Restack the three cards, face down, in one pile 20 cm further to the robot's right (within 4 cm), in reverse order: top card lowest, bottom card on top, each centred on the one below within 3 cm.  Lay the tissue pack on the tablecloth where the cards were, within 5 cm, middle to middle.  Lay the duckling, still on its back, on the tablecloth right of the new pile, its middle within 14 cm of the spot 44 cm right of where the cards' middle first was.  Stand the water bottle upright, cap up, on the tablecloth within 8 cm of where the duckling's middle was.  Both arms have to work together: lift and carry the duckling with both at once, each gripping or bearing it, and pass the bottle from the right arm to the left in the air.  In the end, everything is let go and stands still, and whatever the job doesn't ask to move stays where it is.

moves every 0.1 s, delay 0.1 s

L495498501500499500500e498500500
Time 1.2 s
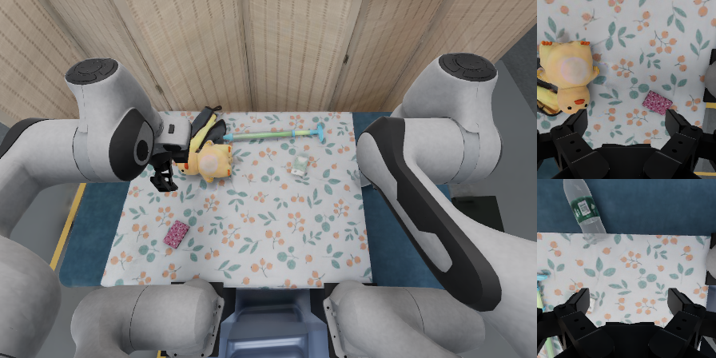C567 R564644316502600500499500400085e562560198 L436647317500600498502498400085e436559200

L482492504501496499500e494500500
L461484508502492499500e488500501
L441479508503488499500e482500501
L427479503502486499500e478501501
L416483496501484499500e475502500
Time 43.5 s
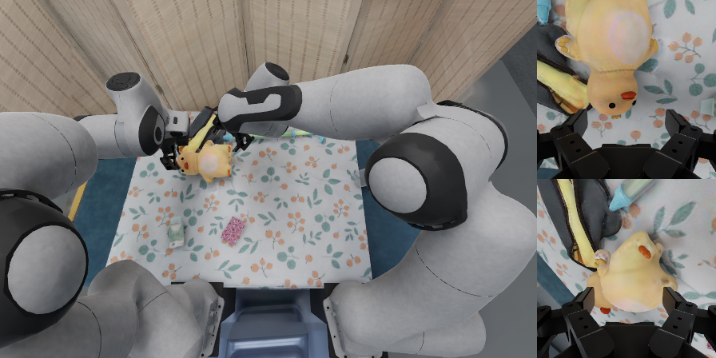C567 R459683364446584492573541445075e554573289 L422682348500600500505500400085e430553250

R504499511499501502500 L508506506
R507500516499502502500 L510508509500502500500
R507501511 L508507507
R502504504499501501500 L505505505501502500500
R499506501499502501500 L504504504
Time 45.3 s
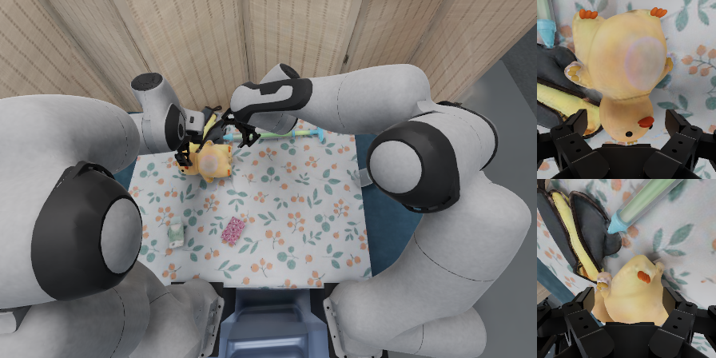C567 R462689370442581492568543440075e557579295 L429687353500600500499500400085e440556260

R495529500 L500526500
R493529500 L501526501
R494515501 L501514502
R494512501 L500511501
R494512501 L501510501
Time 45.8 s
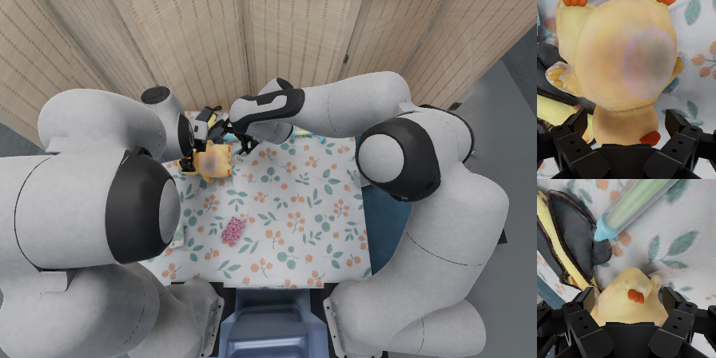C567 R459700369442581492568543440075e555585300 L429698353500600500499500400085e447559268

R492517500 L500515500
R495512500 L501510501
R497506501 L502506502
R497505501 L500505502
R496508500 L499508500
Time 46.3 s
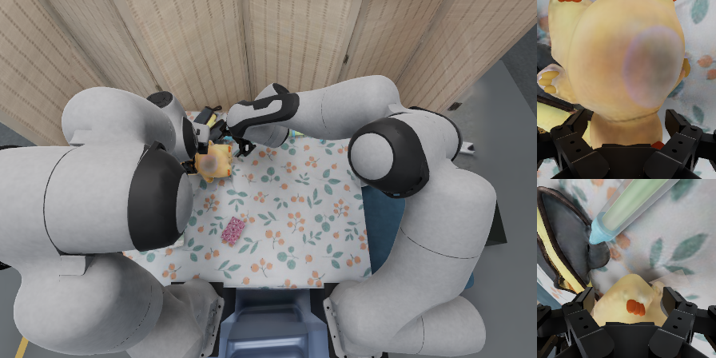C567 R457705369442581492568543440075e554588302 L429702353500600500499500400085e449561271

R495509501 L500508501
R497507501 L502506501
R497507501 L501506501
R497507500 L501506501
R498505501500501500460 L501504501500501500460
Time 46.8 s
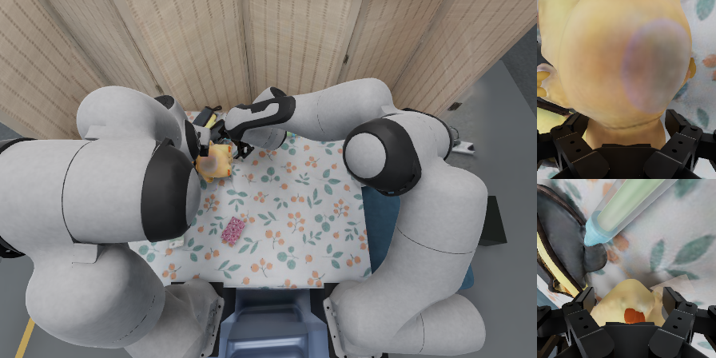C567 R455709369442581492567543440073e553590303 L429706353500600501499501400083e450562273

R499502501500501500460 L501501501500501499460
R500500501500500500460 L501500500499500499460
R500500501500500500460 L502500499499500500460
R500500500500500500460 L502501499499500500460
R499501500500500500460 L502501499500500500460
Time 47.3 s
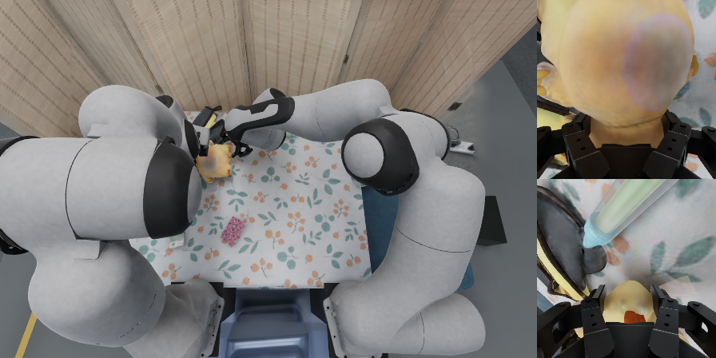C567 R455709369442581492567543440049e552591303 L429706354500600500499500400071e450562274

R499501500500500500460 L502501499500500500460
R499501500500500500460 L502501499
L502501499
L502500499
L502500499
L502500499
L502500499
L502500499
L502500499
R500489500 L503489499
R500478500 L503478498
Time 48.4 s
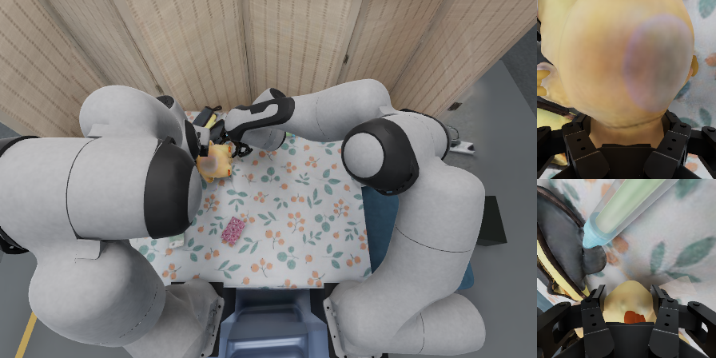C567 R455707369442581492567543440049e553588302 L429704354499600500499500400070e449561271

R504470497 L507470496
R508470493 L510470493
R514478489 L516478488
R518482487 L520482486
R522487484 L524487483
